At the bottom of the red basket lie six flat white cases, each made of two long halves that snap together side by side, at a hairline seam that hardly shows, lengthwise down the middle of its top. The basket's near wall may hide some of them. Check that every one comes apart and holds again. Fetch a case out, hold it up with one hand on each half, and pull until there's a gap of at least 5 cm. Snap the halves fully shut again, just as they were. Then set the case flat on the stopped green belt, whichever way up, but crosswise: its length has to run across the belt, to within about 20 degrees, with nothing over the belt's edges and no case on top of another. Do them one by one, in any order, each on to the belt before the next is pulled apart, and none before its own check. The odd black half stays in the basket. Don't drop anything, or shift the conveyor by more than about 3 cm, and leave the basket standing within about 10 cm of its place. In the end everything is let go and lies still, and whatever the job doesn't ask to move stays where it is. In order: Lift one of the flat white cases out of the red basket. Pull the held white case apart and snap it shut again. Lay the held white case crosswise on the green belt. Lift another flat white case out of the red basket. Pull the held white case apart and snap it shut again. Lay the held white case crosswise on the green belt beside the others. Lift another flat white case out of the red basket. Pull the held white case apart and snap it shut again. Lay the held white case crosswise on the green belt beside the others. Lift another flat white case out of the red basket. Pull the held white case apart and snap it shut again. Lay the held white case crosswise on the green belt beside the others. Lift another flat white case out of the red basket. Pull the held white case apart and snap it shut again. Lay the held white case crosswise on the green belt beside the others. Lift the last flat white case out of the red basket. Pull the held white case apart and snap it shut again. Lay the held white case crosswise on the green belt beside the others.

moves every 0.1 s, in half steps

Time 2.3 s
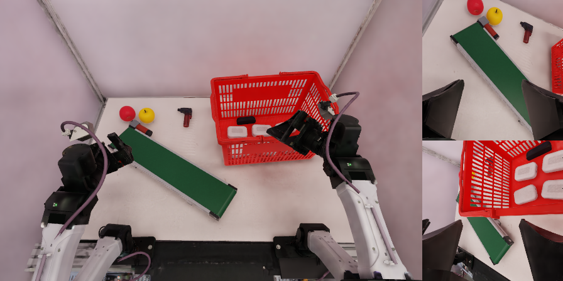C555 R550647358453537580571570510087 L422649347488537592594473523087

R498478504502494496492
R494458508503490492492
R488438519508478485493
R480422526515466478500
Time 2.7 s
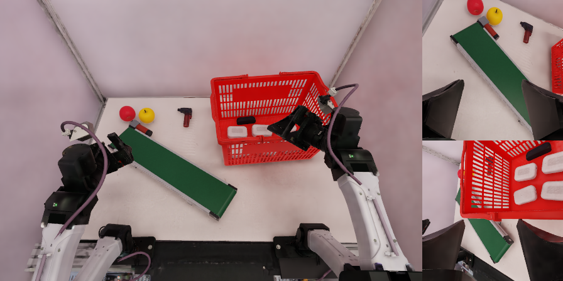C555 R550643361451539578572568511079 L422649347488537592594473523087

R474432531518456473500
R471450534519450470500
R467472535519446470500
R464484535520444471500
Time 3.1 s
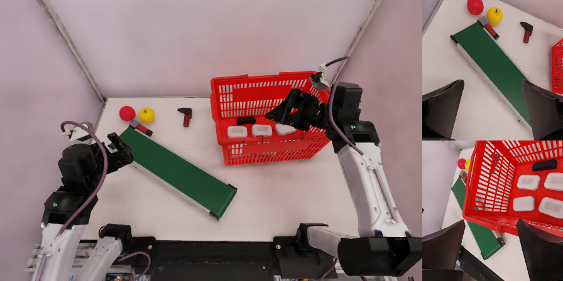C555 R547637369442542570576558528079 L422649347488537592594473523087

R463492536523442471500
R463496536524442473500
R464502538525442474500
R464508538525442474500
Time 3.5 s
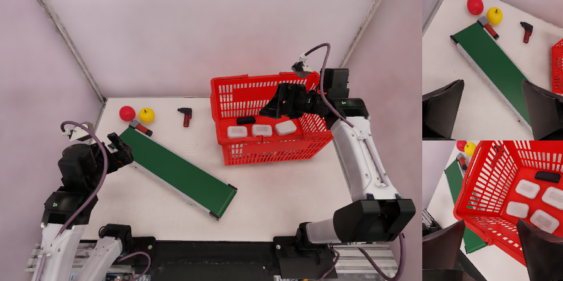C555 R543639377433546558574546549079 L422649347488537592594473523087

R464516538524440476500
R466520536525440477500
R466528534524438479500
R467536529525438480500
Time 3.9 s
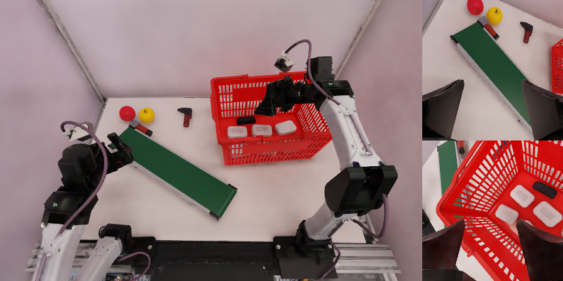C555 R540645385426551544564533569079 L422649347488537592594473523087

R466540525524438481500
R466546522522438483500
R467550517521438484500
R468552513522438486500
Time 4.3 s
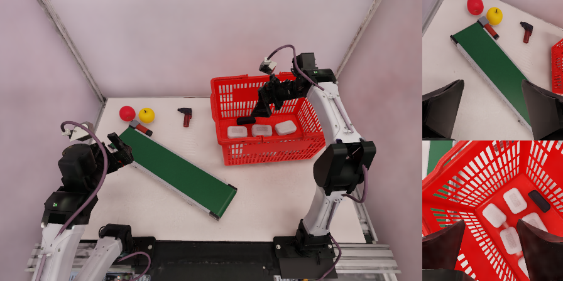C555 R537653391423556531549522584079 L422649347488537592594473523087

R470558503521438487500
R472562499519438488500
R472566493519438488500
R474568489516438488500
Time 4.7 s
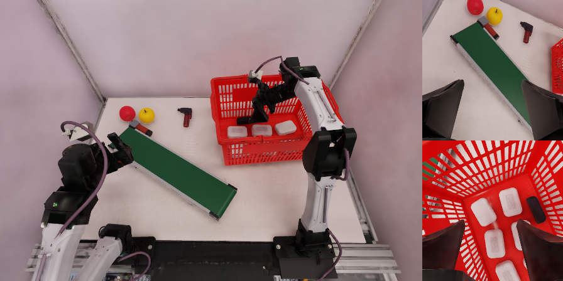C555 R534667395423562513524511596079 L422649347488537592594473523087

R477574478515440489500
R482578474516440488500
R489556473512454492500
R492560470510458491500
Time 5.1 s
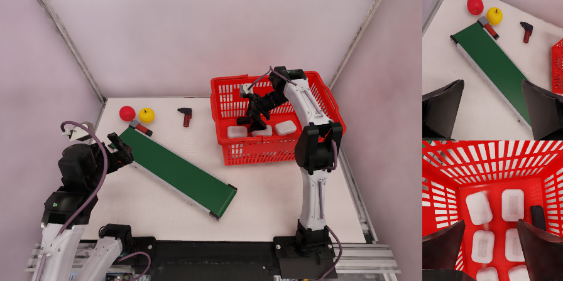C555 R532678394425566498500503600079 L422649347488537592594473523087

R492568464506462492500
R493572463505464490500
R492572464503468492500
R494558476504474496500
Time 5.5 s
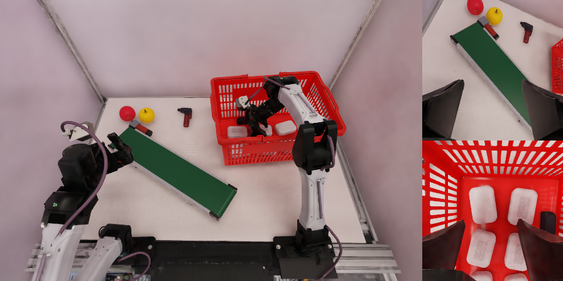C555 R532688389430570489486501599079 L422649347488537592594473523087

R495550480504478499500
R495540483504482499500
R494534484503486500500
R492528485500488500500
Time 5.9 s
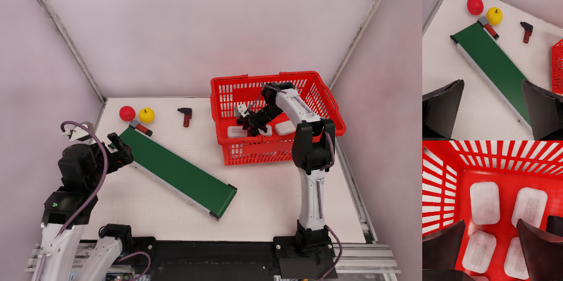C555 R532694387432572486479500598079 L422649347488537592594473523087

R492522488501490501500
R492518491500492503500
R494522487497494503500
R494520487497494503500
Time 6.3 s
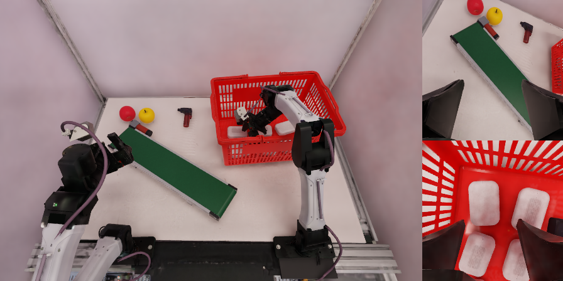C555 R532697387432572486477498597079 L422649347488537592594473523087

R492516485496494501500
R494510487496494501500
R492506488496496501500
R492506485496496501500
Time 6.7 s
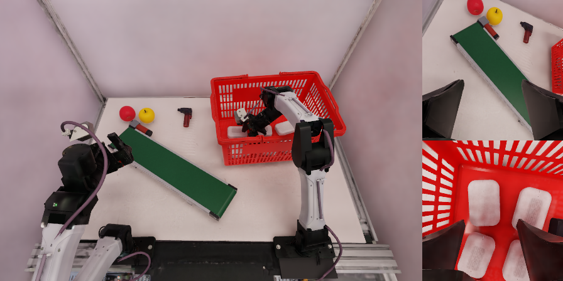C555 R532698387433573486477497597079 L422649347488537592594473523087

R492506485494496503500
R492506485494496503500
R494502487494496503500
R495502488
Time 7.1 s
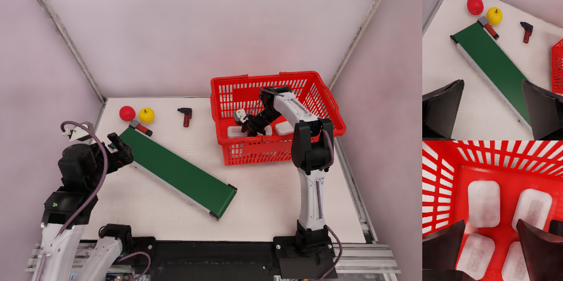C555 R532699387433573485475497597079 L422649347488537592594473523087

R496500490
R496498493
R496496496
R496496498
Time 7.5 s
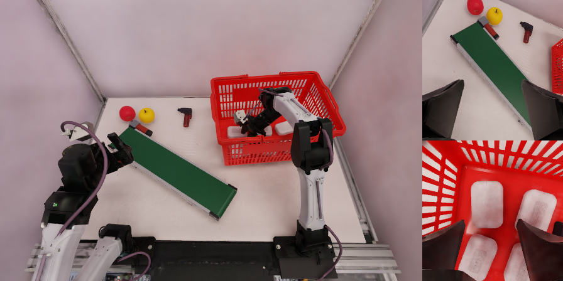C555 R532699386433572483475499597079 L422649347488537592594473523087

R496496501
R496496501
R497496503
R498496504
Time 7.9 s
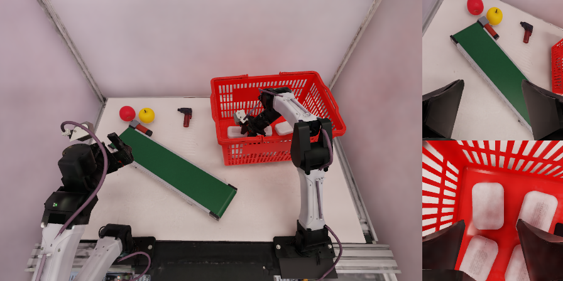C555 R532699386432572483475500597079 L422649347488537592594473523087

R500496503
R500496503
R500498503
R500498503
R501510501503502494500
R502522496505502490500
R503538494505502488500
R506546492505502485500
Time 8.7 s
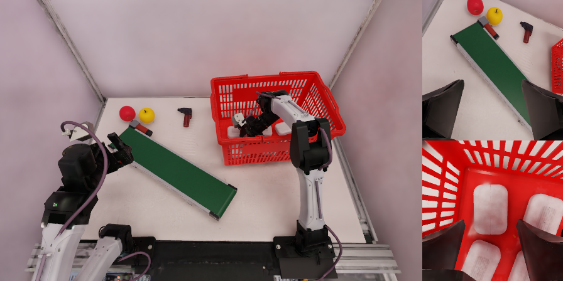C555 R530703384433572481474501596079 L422649347488537592594473523087

R511540501508504485500
R514538506509504486500
R514532509509504489500
R514528509508504490500
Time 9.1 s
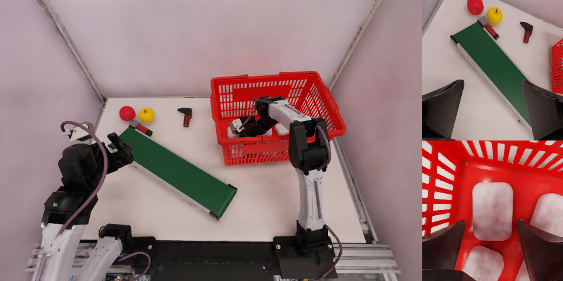C555 R530709383435574482473501596079 L422649347488537592594473523087

R511524506508504490500
R511522503505504490500
R513518502503504492500
R511510503503504492500
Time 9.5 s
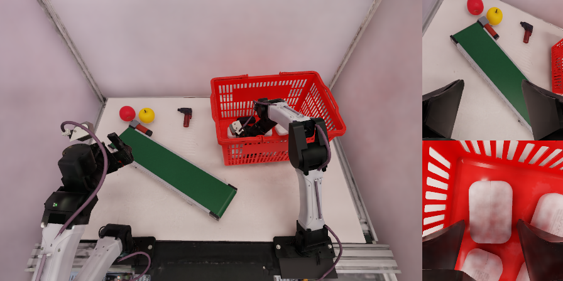C555 R530711384436575483473499596079 L422649347488537592594473523087

R513508502502504493500
R513508499500504492500
R514508498500504492500
R514508498500504492500
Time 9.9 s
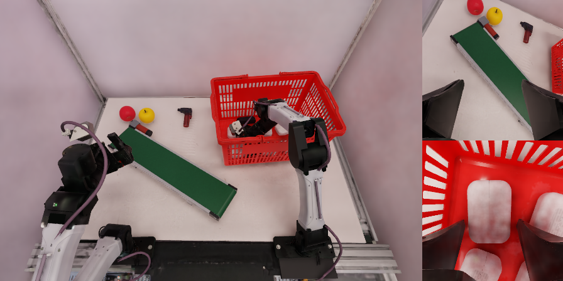C555 R531712384436575484474499596079 L422649347488537592594473523087

R511506498500504492500
R508500500
R504494504503502497460
R504494504503500497460
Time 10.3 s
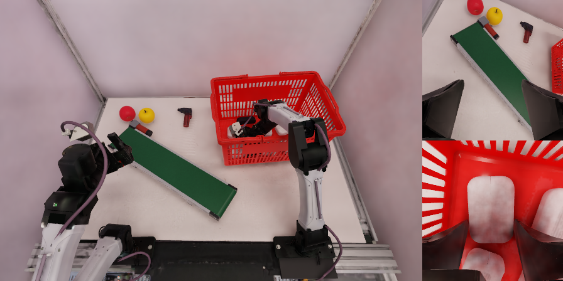C555 R531713384438577484475500597064 L422649347488537592594473523087

R503492500501500499460
R501492499501500499460
R501494499500500500460
R501494499500500500460
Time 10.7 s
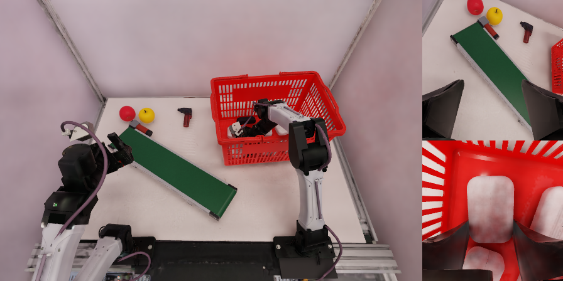C555 R532713384439577485475500597060 L422649347488537592594473523087

R499482501
R496468504
R495446510
R492422515
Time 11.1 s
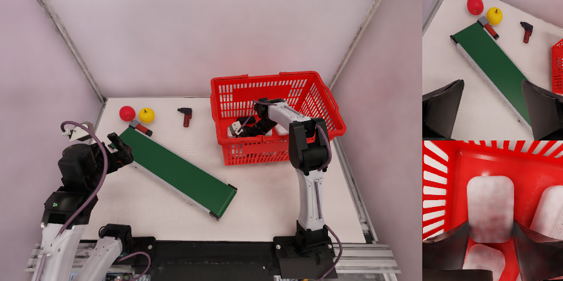C555 R532712384440578484475501597060 L422649347488537592594473523087

R492400518503504506490
R496392514500506506490
R498406504497508506490
R504404504495516507490 L508496500497504497488
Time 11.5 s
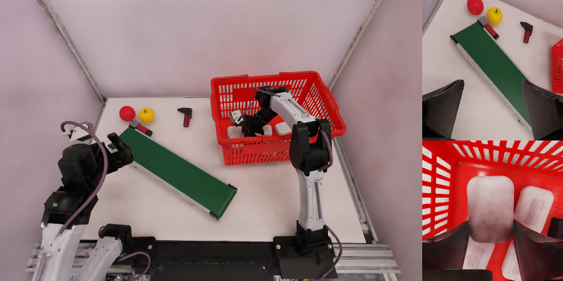C555 R532698388439578487477498597060 L422649347488537592594474523086

R508404503493524507490 L517494501495508494488
R514400509492530510490 L523490501492510491491
R513390515494540511490 L537478502488516484488
R514386512492546512490 L548466503487520479488
